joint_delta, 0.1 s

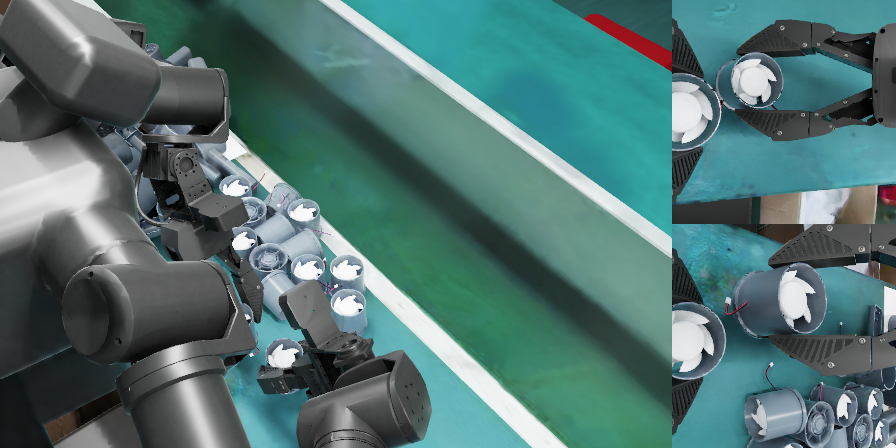R joints 31 -65 7 -138 -14 21 49, 221 -108 78, -2 71 -70, 100 3 0, 54. L joints -52 40 -67 -141 88 79 24, 187 -43 120, 2 -50 -87, -100 -5 1, 54. Camera -176 -736 1137, 42 54 -72, 79 -61 0

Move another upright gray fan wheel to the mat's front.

R572449421539492392553486 L497470480513467506477486
